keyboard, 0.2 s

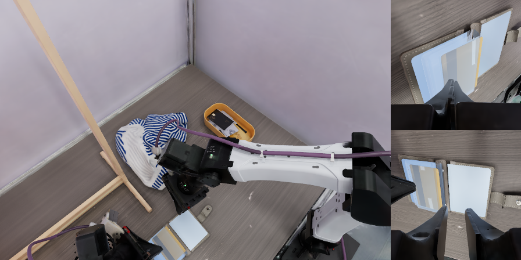R -33 660 187, -40 92 -1, 72 32 62, 20. L -102 728 96, 42 74 53, 57 -66 48, 0. Camera 759, 0 84 54, 100 0 0

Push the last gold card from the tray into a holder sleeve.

R> d26 r7 w49
